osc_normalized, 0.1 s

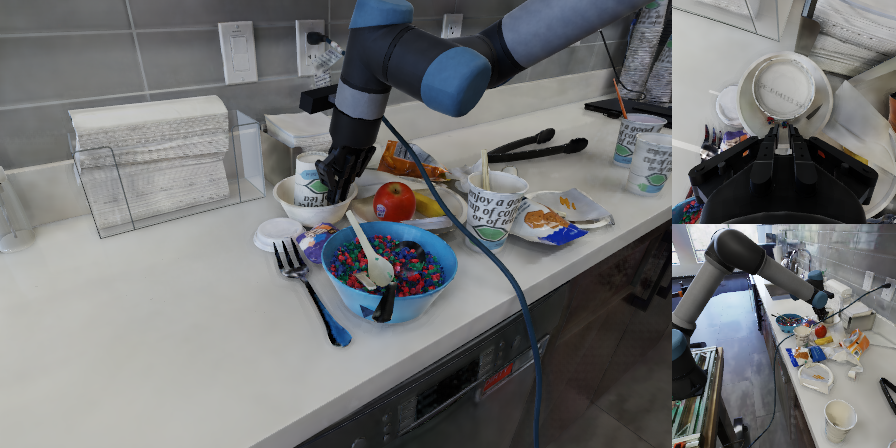R 722 318 65, 25 7 -97, 29 -96 0, 16. Camera 194 658 361, 73 -47 -50, -54 -84 0

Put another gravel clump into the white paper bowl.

[-0.006, -0.001, 0.021, 0.000, 0.000, 0.000, 0.63]
